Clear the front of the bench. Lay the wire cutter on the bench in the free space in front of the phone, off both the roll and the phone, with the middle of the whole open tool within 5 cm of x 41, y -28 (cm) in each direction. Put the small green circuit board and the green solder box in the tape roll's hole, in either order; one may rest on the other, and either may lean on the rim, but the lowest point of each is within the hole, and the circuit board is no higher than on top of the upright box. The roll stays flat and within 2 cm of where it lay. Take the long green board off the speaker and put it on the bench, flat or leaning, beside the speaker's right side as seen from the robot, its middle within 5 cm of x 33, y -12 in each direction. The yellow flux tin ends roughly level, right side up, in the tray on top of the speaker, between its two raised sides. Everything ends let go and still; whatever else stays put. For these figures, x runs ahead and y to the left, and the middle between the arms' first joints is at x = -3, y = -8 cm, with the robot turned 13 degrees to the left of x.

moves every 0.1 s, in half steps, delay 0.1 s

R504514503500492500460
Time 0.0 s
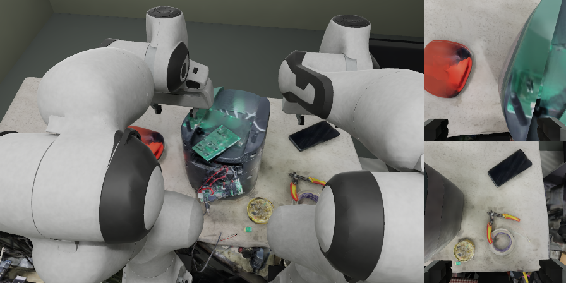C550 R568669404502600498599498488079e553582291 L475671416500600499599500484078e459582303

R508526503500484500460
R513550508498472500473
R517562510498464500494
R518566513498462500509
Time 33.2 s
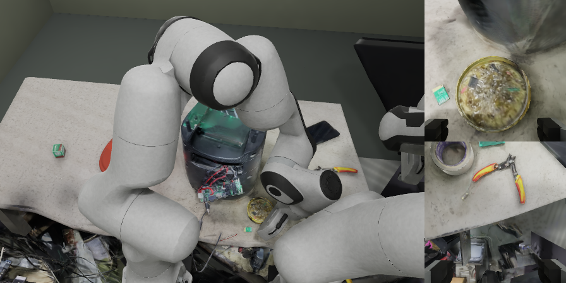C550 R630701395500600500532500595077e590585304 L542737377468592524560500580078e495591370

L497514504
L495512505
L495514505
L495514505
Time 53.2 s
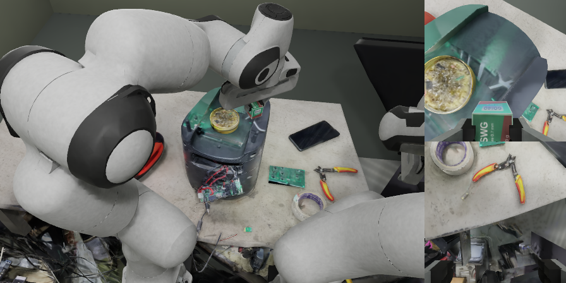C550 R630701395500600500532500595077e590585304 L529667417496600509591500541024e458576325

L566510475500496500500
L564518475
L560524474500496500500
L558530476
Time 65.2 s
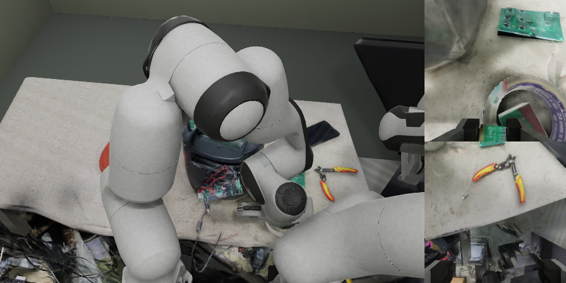C550 R630701395500600500532500595077e590585304 L544733375501593536600500495023e497585352

L560484520494508501500
L559486524496508501500
L559488524496508499500
L559490526496508499500
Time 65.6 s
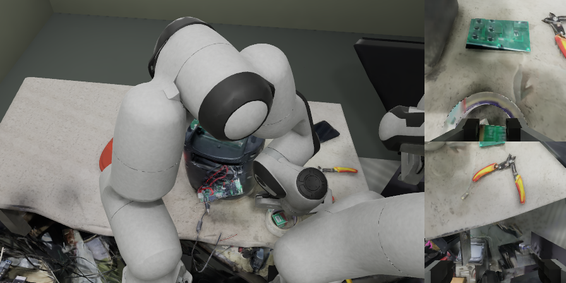C550 R630701395500600500532500595077e590585304 L556730380503594533599501489023e499586353

L559490528496508499500
L534492517498506500500
L529496512498506502500
L529496512498506502500
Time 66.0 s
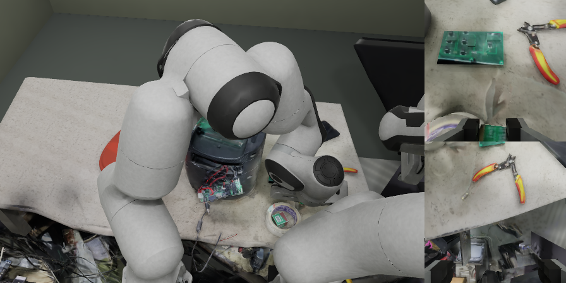C550 R630701395500600500532500595077e590585304 L566729384505595531599500484023e501589356

L540494520
L522496513498502500500
L509508505
L505514505
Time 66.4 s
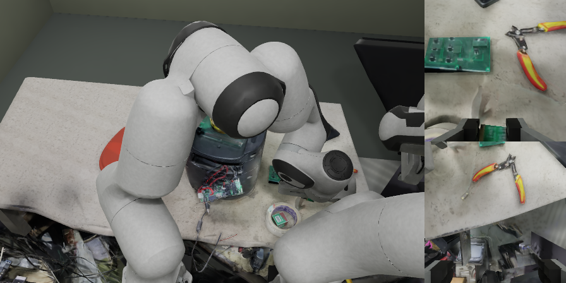C550 R630701395500600500532500595077e590585304 L572728386505596529598501482023e503590357

L507516505
L507512505500502498500
L506508503
L505510505
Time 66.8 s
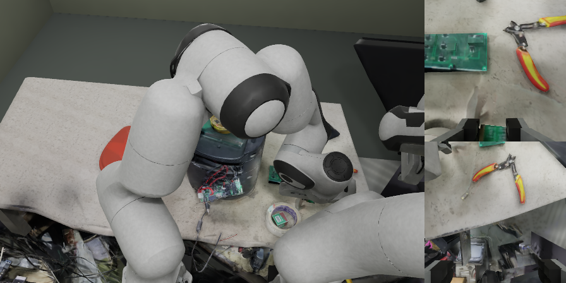C550 R630701395500600500532500595077e590585304 L573732387505596529598500481023e506592359

L507512505
L506506503
L502502500
L498498500500502500514
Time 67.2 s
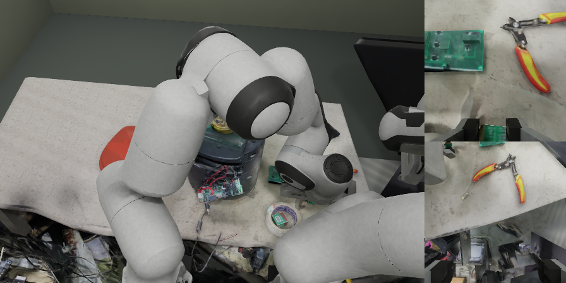C550 R630701395500600500532500595077e590585304 L574734387505596529598500481023e508594360

L498496502500502500509
L498496502500502500505
hold
hold
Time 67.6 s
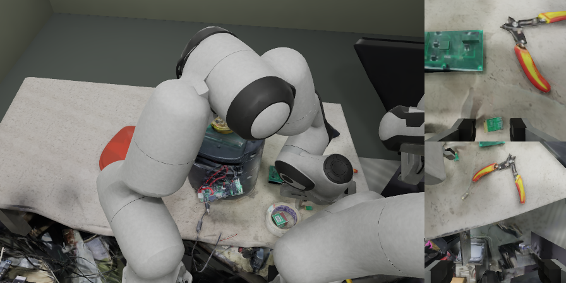C550 R630701395500600500532500595077e590585304 L574734387505596529598501480029e508594360

hold
hold
hold
hold
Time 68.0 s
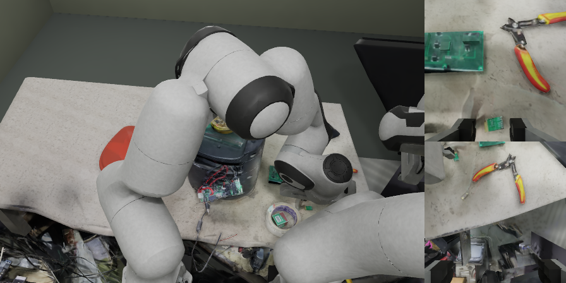C550 R630701395500600500532500595077e590585304 L574734388505596529598500480029e507594360

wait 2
L500488500
L500478500
L501450504
L501432508
L500420514
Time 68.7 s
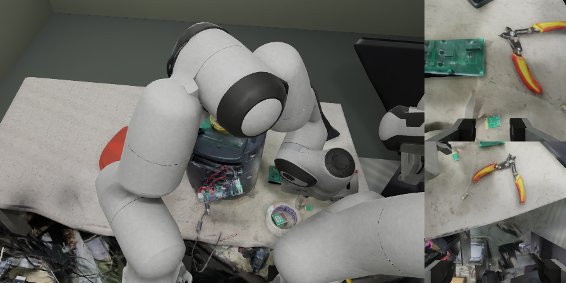C550 R630701395500600500532500595077e590585304 L574727388506596529598500480029e503590358

L500422514
L501458508
L500490502
L499510496
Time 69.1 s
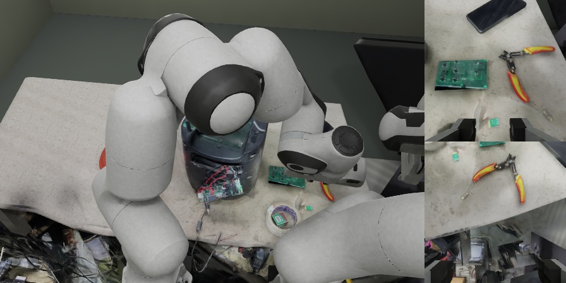C550 R630701395500600500532500595077e590585304 L574714391506596529598500480029e494584354

L502506498
hold
hold
hold
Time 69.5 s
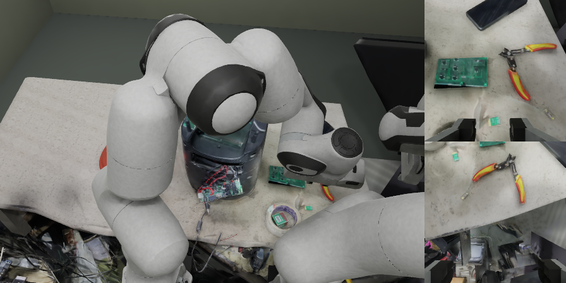C550 R630701395500600500532500595077e590585304 L574715391506596528598500480029e495585354

L500512498500498500505
L501524496500498500505
L499546492
L501560490498498500500
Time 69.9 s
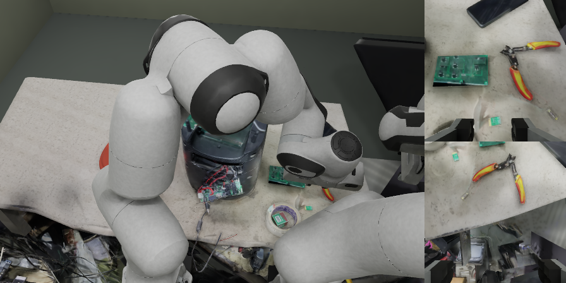C550 R630701395500600500532500595077e590585304 L574718390505596529598501481033e497586355

L500562488
L503550492
L501534494500498498500
L500518498
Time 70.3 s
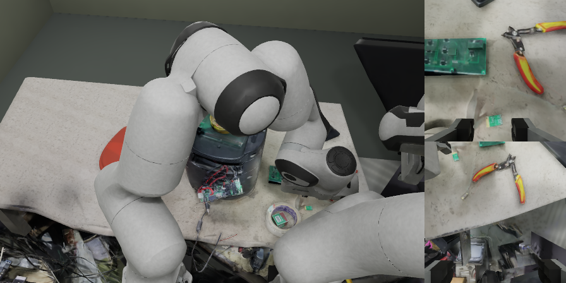C550 R630701395500600500532500595077e590585304 L574729388504596528598501482033e504591359

L500518498
L502518498
L501522494
L501518496
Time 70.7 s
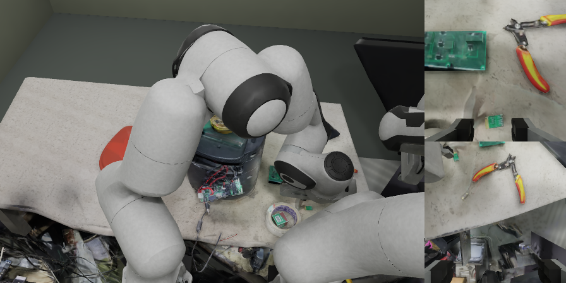C550 R630701395500600500532500595077e590585304 L573733387505596527598500483033e507593360

L500514498
L500514498
L503516496
L502514498498498500500
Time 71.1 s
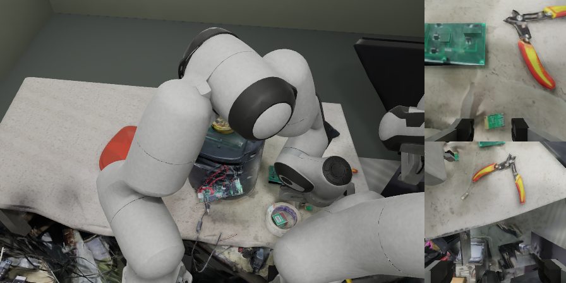C550 R630701395500600500532500595077e590585304 L573736386505596527598500483033e509595361

L502508500
hold
hold
hold
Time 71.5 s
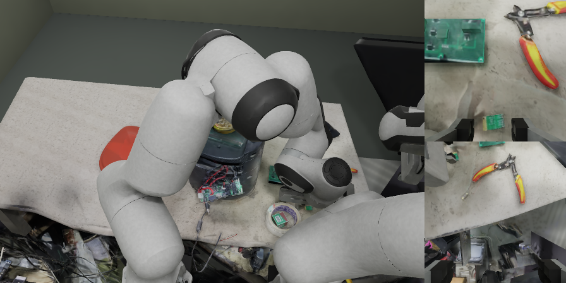C550 R630701395500600500532500595077e590585304 L573737386504596527599500483033e510596361

hold
L500506500
L500512500
L502518502
L503518505
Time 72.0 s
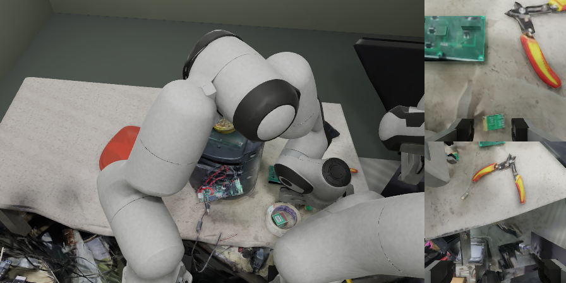C550 R630701395500600500532500595077e590585304 L573739386504596526599500483033e511597361

L503516505
L502514502
L502512502
L502508500
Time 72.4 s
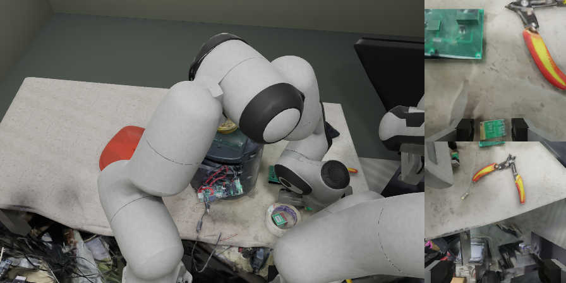C550 R630701395500600500532500595077e590585304 L574742387504596526599500483033e513599362

L502504502
L500502500
L500504500
L500504500
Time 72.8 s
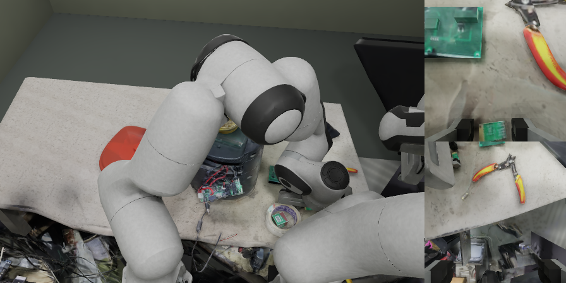C550 R630701395500600500532500595077e590585304 L574743387504596526599500483033e514600362

L500504500
hold
L502504500
hold
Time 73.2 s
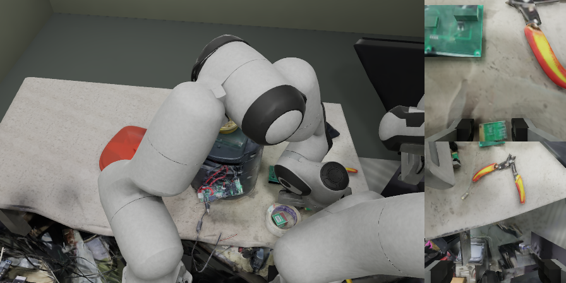C550 R630701395500600500532500595077e590585304 L574743387504596526599500483033e514600362

hold
L502502502502500500495
L502502502502500500495
L500502500500500500495
L496502499500500500495
L494498499500500500495
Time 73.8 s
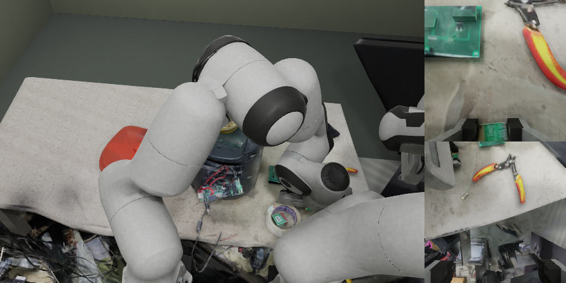C550 R630701395500600500532500595077e590585304 L574743387504596527599500483024e514600362

L496498499500500500495
L496498499500500500495
L496498499500500500495
L496498499500500500495
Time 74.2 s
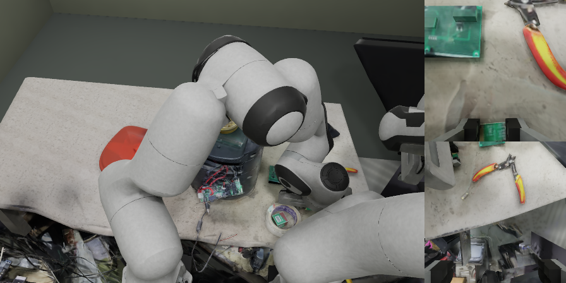C550 R630701395500600500532500595077e590585304 L574743387505596527599500483022e514600362

L496498499500500500508
L496498499
hold
hold
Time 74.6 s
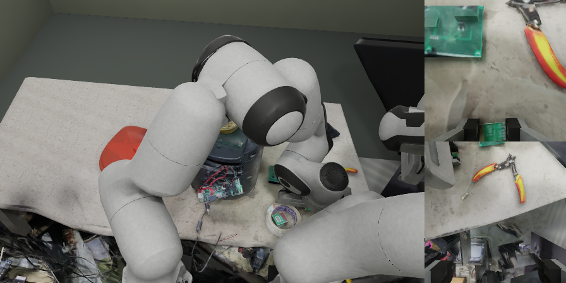C550 R630701395500600500532500595077e590585304 L573743387505596527599500483022e514600362

hold
L500478500
L500458500
L485434494500492502500
L470430486500484502500
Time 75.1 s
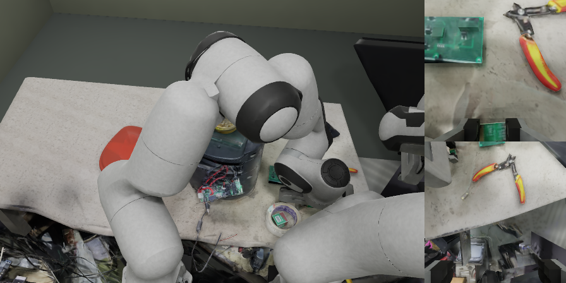C550 R630701395500600500532500595077e590585304 L573737387505596527599499484022e510596361

L453458473500474502500
L444486470500468502500
L440508467498464502500
L444502470498464500500
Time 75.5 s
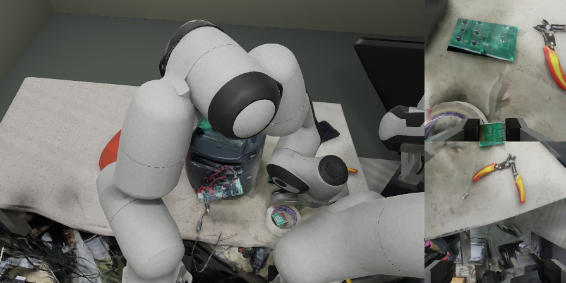C550 R630701395500600500532500595077e590585304 L564730382499596527600500505022e501588356

L466494483500480500500
L470496484502484502500
L470500486500478500500
L462500481500478502500
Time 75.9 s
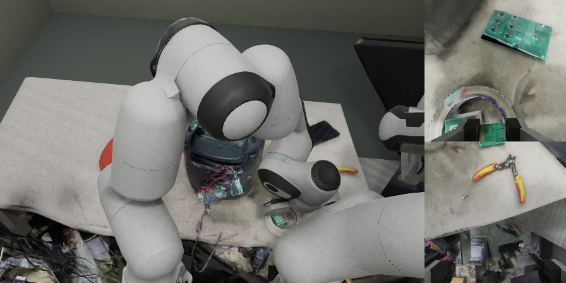C550 R630701395500600500532500595077e590585304 L556730378494596527597500522022e498586353

L478496487500488500500
L487504492500492500500
L487510492500492500500
L483514494500492502500
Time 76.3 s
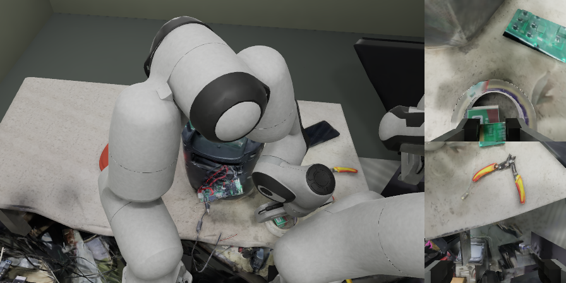C550 R630701395500600500532500595077e590585304 L551730375491596526595500532022e496585352

L489510494500492500500
L494506497
L498510498
L500514500
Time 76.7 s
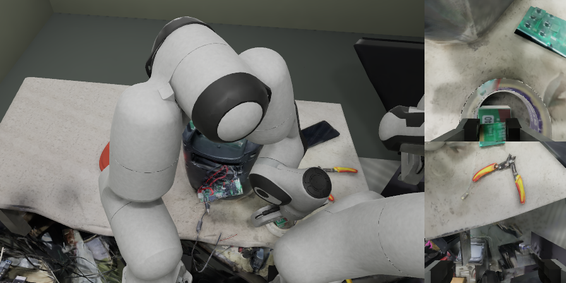C550 R630701395500600500532500595077e590585304 L548732374490596526593500536022e497585352

L500518500
L502512500
L504506501
L504502501500500500514
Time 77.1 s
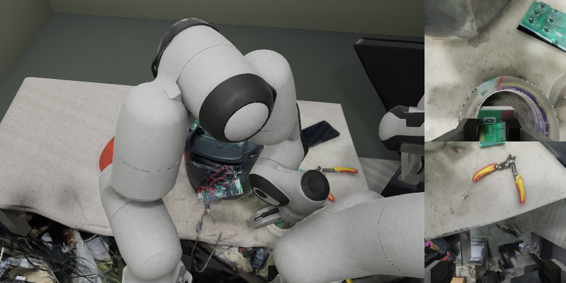C550 R630701395500600500532500595077e590585304 L548734374490596525593500536022e499586353

L502502500500500500509
L502504500500500500505
L502504500
L502502500
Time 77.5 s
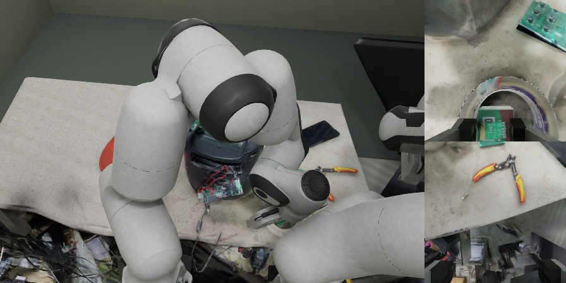C550 R630701395500600500532500595077e590585304 L548734374490596526593500536029e499587353

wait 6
L500492500
L500486500
L507476505500496502496
L515474508
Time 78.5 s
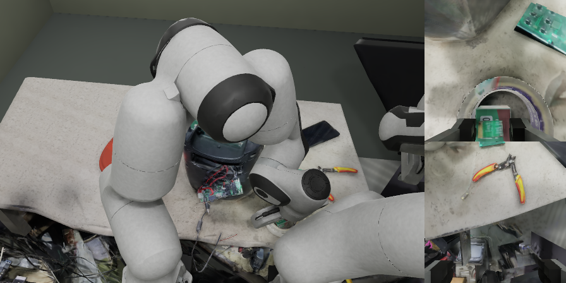C550 R630701395500600500532500595077e590585304 L549733374491596526593499536029e499586352

L538484517500492502500
L551498523500488500505
L538506517500492502500
L528514514498494502500
